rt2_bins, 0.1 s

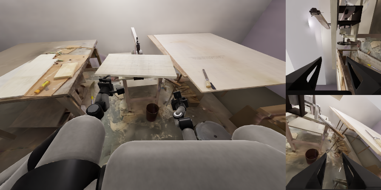R 520 -199 -130, 96 -11 -25, -1 -92 39, 43. L 548 270 9, 100 -4 0, 0 0 -100, 69. Base. Camera 65 60 377, 69 -1 -72, -1 -100 0

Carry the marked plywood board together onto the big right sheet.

0 127 143 137 108 127 131 16 128 128 128 128 128 128 58 128 128 128
